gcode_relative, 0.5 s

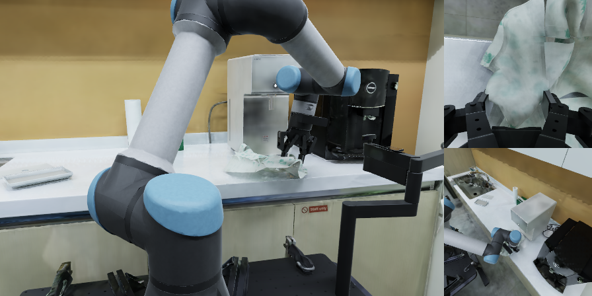R 511 -419 46, -1 19 -98, -7 98 19, 51. Camera -484 56 326, 95 -23 -22, -23 -97 0

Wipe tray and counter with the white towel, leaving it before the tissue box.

G91 G1 X-0.7 Y-14.3 Z-1.9 A0.0 B0.0 C0.0 S11.7
